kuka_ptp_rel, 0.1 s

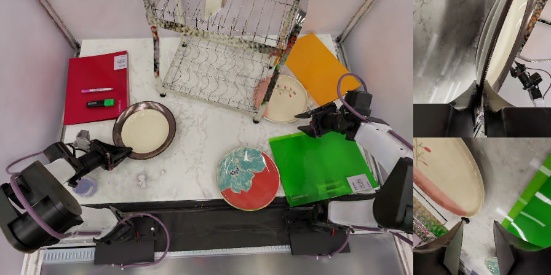R joints -15 87 45 -19 -18 60, 333 -300 64, 52 20 -83, -78 -28 -56, 40. L joints 39 92 30 -13 60 -22, 254 310 49, 64 -60 -48, 42 -25 87, 6. Camera 7 53 815, 35 -2 -94, -4 -100 1

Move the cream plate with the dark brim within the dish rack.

R: GRIP(39.7)
L: PTP_REL {A1 -0.01, A2 1.18, A3 -0.33, A4 1.74, A5 0.01, A6 -0.07}
L: GRIP(0.0)
